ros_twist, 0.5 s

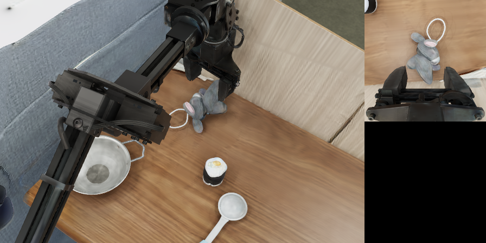R 482 85 63, -1 -1 -100, 9 100 -1, 56. Camera 46 -188 641, 48 36 -80, 60 -80 0

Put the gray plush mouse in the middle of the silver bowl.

twist: {linear: {x: -0.008, y: 0.003, z: -0.030}, angular: {x: 0.01, y: 0.02, z: -0.03}}
gripper: {position: 0.056}
